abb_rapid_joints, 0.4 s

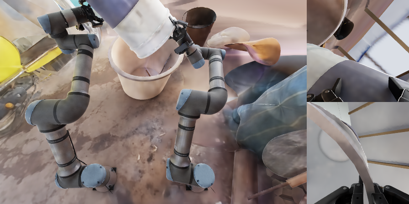R joints 78 -47 46 -254 -48 349, 685 -124 700, 32 62 71, -16 -71 69, 9. L joints 91 -57 41 -158 -142 -130, 783 246 715, 64 -77 -6, 56 41 72, 88. Camera -88 -49 1058, 56 2 -83, 0 -100 -2
T_ROB_R: MoveAbsJ [78.4,-47.1,46.3,-253.9,-47.7,348.6], vmax, fine, tool0;
T_ROB_R: g_MoveTo 8.5;
T_ROB_L: MoveAbsJ [91.3,-57.4,41.2,-158.3,-141.5,-129.9], vmax, fine, tool0;
T_ROB_L: g_MoveTo 87.6;

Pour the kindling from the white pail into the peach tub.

T_ROB_R: MoveAbsJ [79.8,-65.4,77.3,-266.5,-48.8,347.9], vmax, fine, tool0;
T_ROB_R: g_MoveTo 0.0;
T_ROB_L: MoveAbsJ [97.1,-75.4,57.0,-132.0,-151.0,-114.7], vmax, fine, tool0;
